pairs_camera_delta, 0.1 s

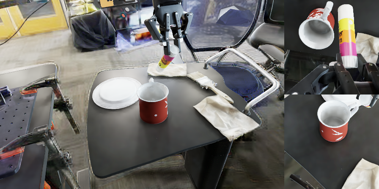R 84 -126 522, 15 93 33, 90 -27 35, 29. Camera 431, -8 -78 -62

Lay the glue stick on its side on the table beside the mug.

position x=+36 y=+18 z=+33 rotation rx=+12.3 ry=-6.4 rz=+2.6 grip=-29
